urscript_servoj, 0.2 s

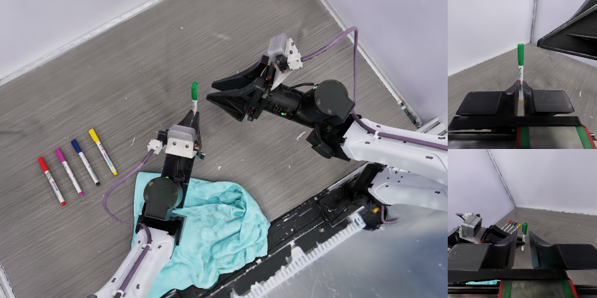R joints 21 76 27 59 -19 24, 344 -100 234, 76 63 15, 64 -68 -35, 30. L joints -45 104 40 66 -1 0, 348 -41 157, 72 -69 4, -69 -72 0, 9. Camera 157 2 752, 16 -10 -98, -53 -85 0
servoj([0.3580, 1.3292, 0.4694, 1.0259, -0.3275, 0.4157]) # right
rq_move(168) # right
servoj([-0.7927, 1.8096, 0.7033, 1.1481, -0.0190, 0.0071]) # left
rq_move(229) # left

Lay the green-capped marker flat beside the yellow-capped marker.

servoj([0.3486, 1.2136, 0.5727, 0.5220, -0.2288, 0.3997]) # right
rq_move(167) # right
servoj([-0.7160, 1.6682, 0.7584, 0.7135, -0.0573, -0.0759]) # left
rq_move(255) # left
